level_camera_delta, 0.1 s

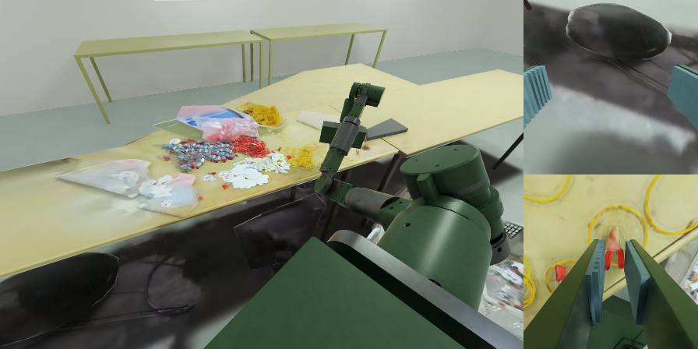R 307 562 742, 0 100 1, 96 0 -29, 15. L -685 796 53, -54 66 52, 71 3 70, 86. Base. Head -45 42. Camera 590, 1 66 75, 100 -1 0

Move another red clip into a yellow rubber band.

R505509501500500500485 L500500500500500500500 B500500500
